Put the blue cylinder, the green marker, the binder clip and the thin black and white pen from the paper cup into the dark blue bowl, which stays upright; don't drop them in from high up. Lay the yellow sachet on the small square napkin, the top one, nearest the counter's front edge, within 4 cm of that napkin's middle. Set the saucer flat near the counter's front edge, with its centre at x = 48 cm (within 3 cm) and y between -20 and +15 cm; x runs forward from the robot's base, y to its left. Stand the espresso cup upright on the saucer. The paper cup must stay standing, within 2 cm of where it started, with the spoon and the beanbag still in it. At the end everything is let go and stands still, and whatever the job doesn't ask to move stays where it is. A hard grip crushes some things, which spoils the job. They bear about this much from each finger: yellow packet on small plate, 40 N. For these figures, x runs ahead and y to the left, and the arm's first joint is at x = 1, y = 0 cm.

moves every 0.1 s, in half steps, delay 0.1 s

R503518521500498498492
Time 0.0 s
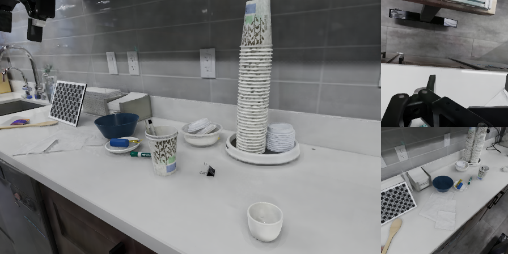C519 R422494374471595495415476547088e359435294

R508534543501496496492
R512568583502494492494
R517596615503492488500
R517616638503490488500
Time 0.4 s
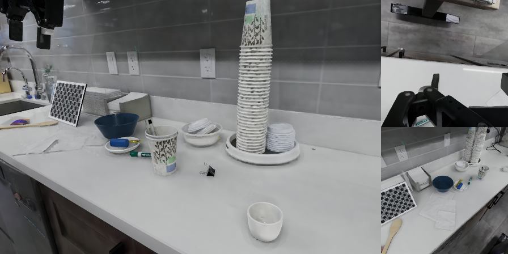C519 R424499381474596495413479545080e361434298

R517626648503492488500
R518626651503492488500
R520624651503494486500
R522620652505494487500
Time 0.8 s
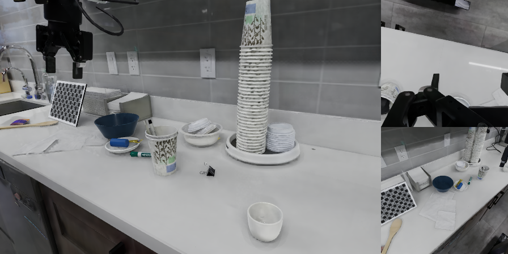C519 R427517402482598495409485539080e368433310

R524618654505494487500
R528614655505492487500
R529614658503492486500
R531614658504492484500
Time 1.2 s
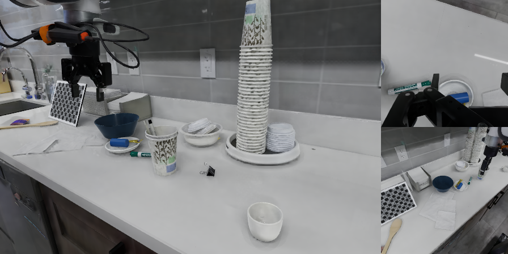C519 R429536424489599498406490534080e376435327

R535614657502492484500
R533602642502494484500
R532588627501494486500
R529564600501496488500
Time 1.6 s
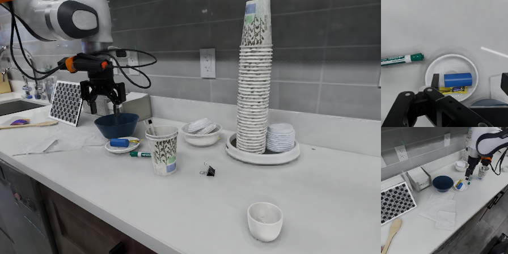C519 R432553445495600499404496529080e384441346

R526542577500498490500
R521520548502500492500
R516504529
R511494515
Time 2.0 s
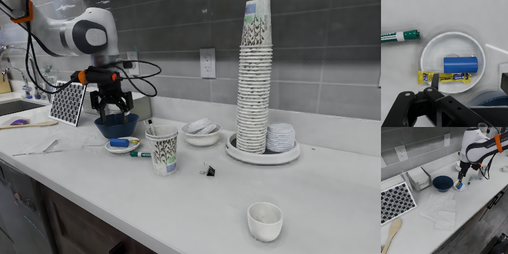C519 R434561455498600499404498527080e388448356

R508492510
R507492506
R505496505
hold
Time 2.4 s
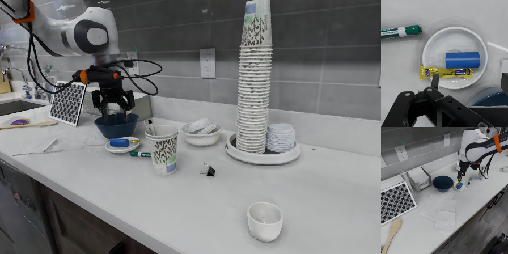C519 R435561456500600500404500528080e388448356

hold
hold
hold
hold
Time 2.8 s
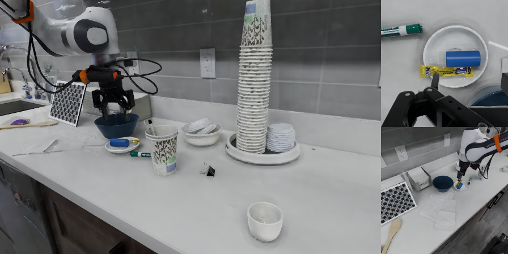C519 R436560457500600500404500528080e388448356

hold
R500528500
R500556500
R498584500
R497602495
R498590493
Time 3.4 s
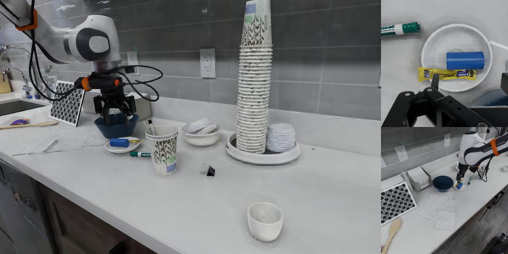C519 R436568457500600500404500528080e389450359

R498570493
R496544491
R495526488
R495510486
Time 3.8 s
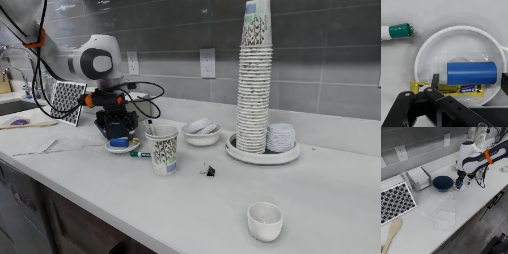C519 R436579457500600500404500528080e391455363

R495502488
R497498489
R497498489
R497498489
R497498489
R497496489
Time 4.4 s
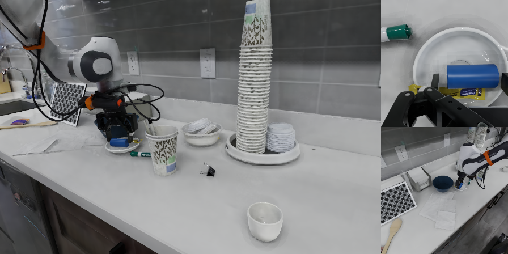C519 R435581457500600500404500528080e391455364

R496494491
R498492491
R498492493
R499494496
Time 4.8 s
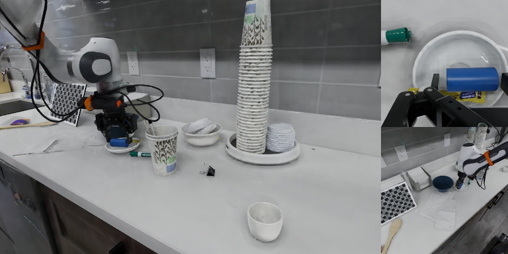C519 R435581456500600500404500528080e391454363

R500496498
hold
hold
hold
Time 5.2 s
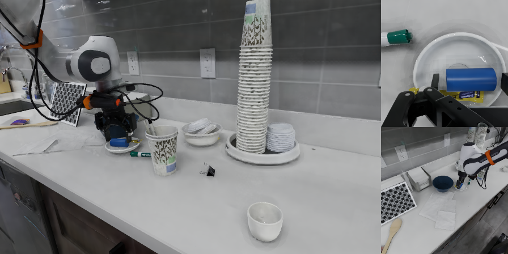C519 R435580456500600500404500528080e391454362

hold
R502502500500500500460
R502502500500500500460
R502502500500500500460
R502502500500500500460
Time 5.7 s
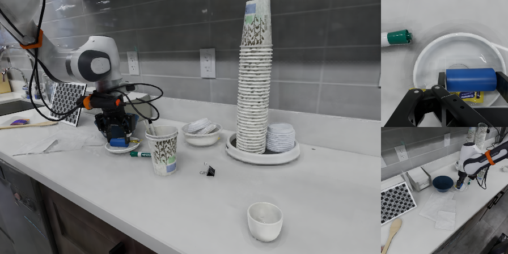C519 R435580455500600500404500528064e391454362

R502502500500500500460
R502502500500500500460
R500502500500500500460
hold
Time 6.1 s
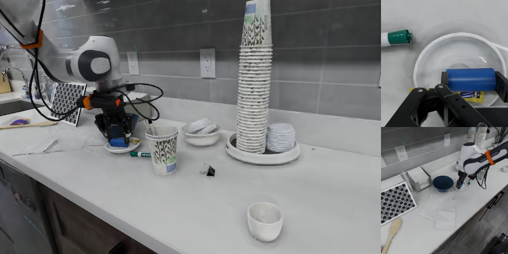C519 R435580455500600500404500528061e390453362

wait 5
R500472502
R499442504
R495394528502496500490
R488354549504492499490
R474362590507488498490
R462392622509482496490
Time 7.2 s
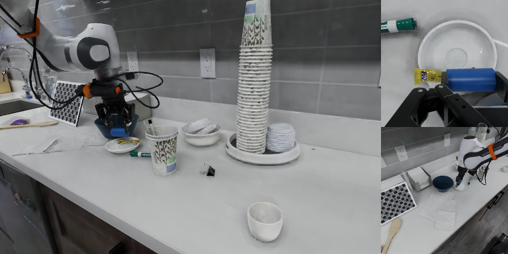C519 R436568460502600503404501527061e389452360

R455462650512478495490
R455524666512476493490
R466572665510478492490
R476594663512478493490
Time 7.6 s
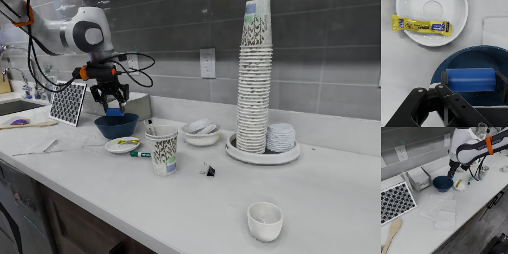C519 R428559479504599511402502518060e387455365

R490600625510484494490
R499594586505490497490
R507572553502492499490
R508552535500494498490
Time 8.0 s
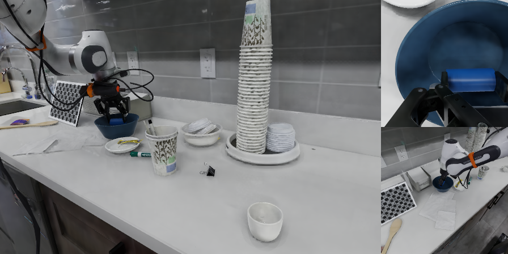C519 R425574494505599515401503513060e389467376

R506524526500494498490
R505506522500494498490
R504496517
R502494515
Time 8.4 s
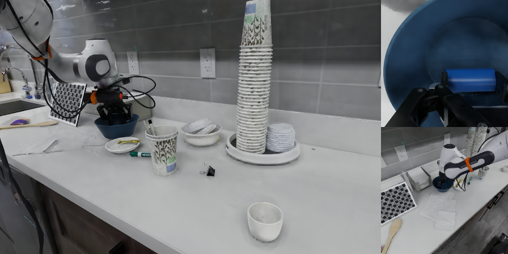C519 R425579496505599516401503513060e390472379

R503498513
R501498511
R500500508
R499502506
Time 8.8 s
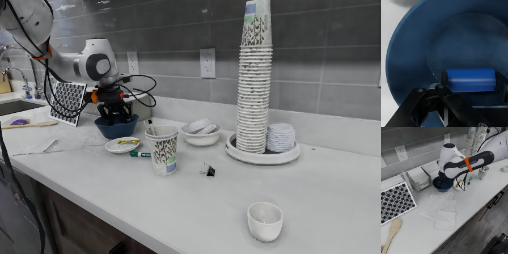C519 R426579497505598516401504511060e390472379

hold
hold
hold
hold
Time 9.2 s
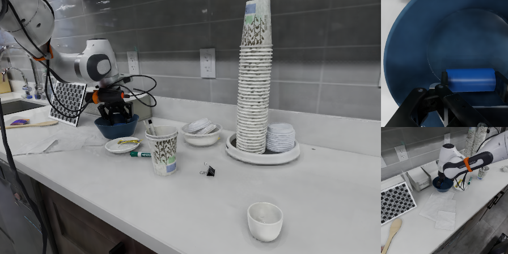C519 R426579498505599516401504510060e390473380

hold
hold
hold
R500498498500502500514
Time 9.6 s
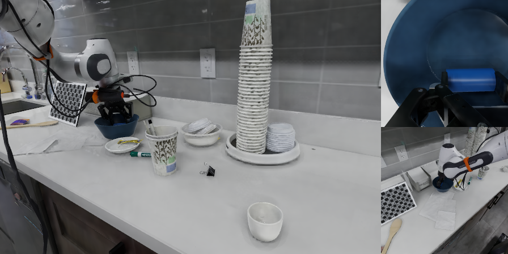C519 R426579498505599516401504510060e390474380

R500498498500502500513
R501472496500502500513
R501444494500502500507
R516422469500522502465
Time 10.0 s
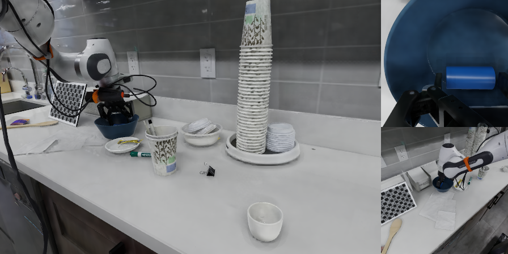C519 R426578498505599516401504510074e390473380

R526408443499542504465
R544410406496568507465
R553418375495584511474
R557438353495594513483
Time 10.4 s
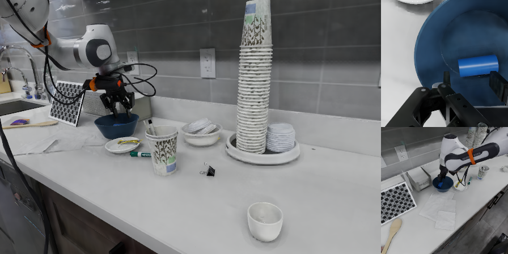C519 R432566494508599514405503530050e389467375

R558456341497598514493
R551478344497598514500
R544494348497600514500
R538508353496600516500
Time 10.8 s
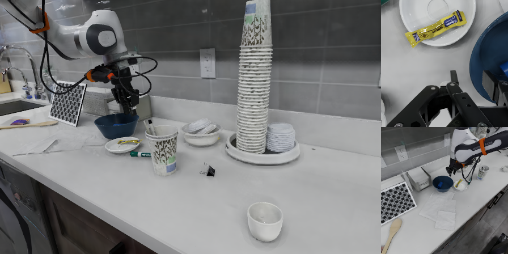C519 R444560474509599508429501570039e389457367

R540516355499600514500
R541522358499598514500
R543524358499598512500
R537522375501588513500
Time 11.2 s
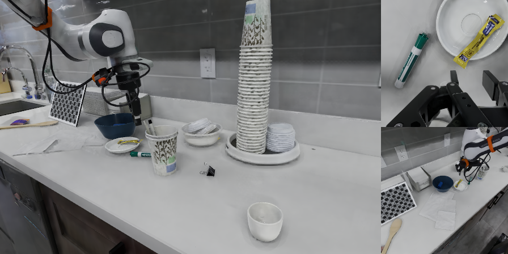C519 R454563454506600501470501595039e389452361

R529518390503578511500
R518512418504562509500
R509506438505548505500
R498500465505532503500
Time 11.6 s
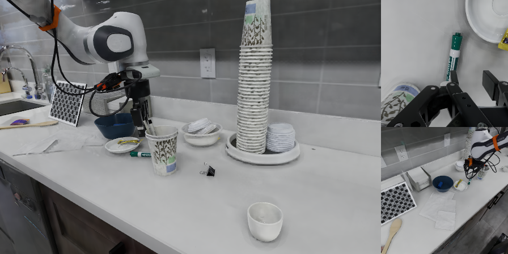C519 R462567439501600497505503600039e390450358

R490498481507520504500
R488496491508514502500
R489494493508510502500
R491494494508508502500
